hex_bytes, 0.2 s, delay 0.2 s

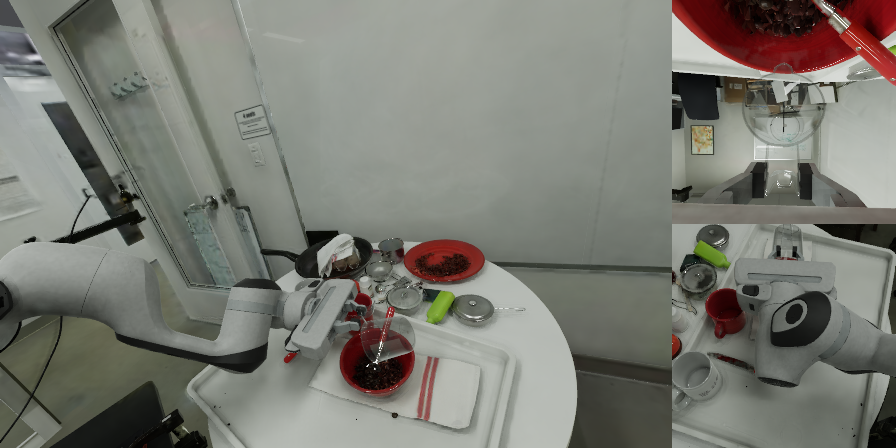R -43 387 426, 91 -4 -40, 40 0 92, 25. Camera 568, -9 38 92, 97 22 0

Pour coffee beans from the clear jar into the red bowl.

78D7F989D7F09C3804C4B
